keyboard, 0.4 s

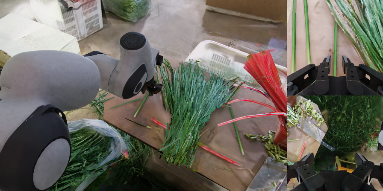R 321 454 139, 1 100 1, -11 2 -99, 85. L 12 725 619, 13 95 28, 91 0 -40, 24. Camera 764, 0 77 64, 100 0 0

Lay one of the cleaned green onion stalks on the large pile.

L> a2 f11 x1
